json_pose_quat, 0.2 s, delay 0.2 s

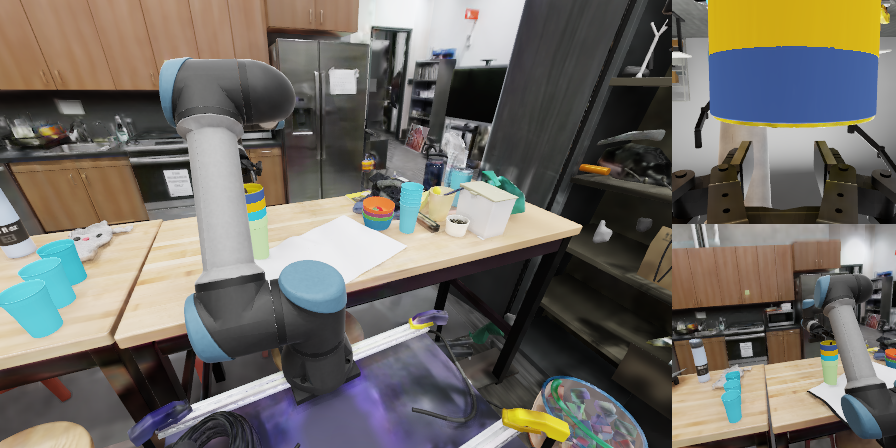R 411 44 267, -99 1 -11, -1 -100 0, 40. Camera -360 127 520, 79 -38 -48, -43 -90 0
{"arm": {"position": [0.411, 0.044, 0.267], "rotation": [0.002, -0.744, 0.004, 0.668], "gripper": 0.040}}

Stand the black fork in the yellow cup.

{"arm": {"position": [0.465, 0.043, 0.307], "gripper": 0.085}}
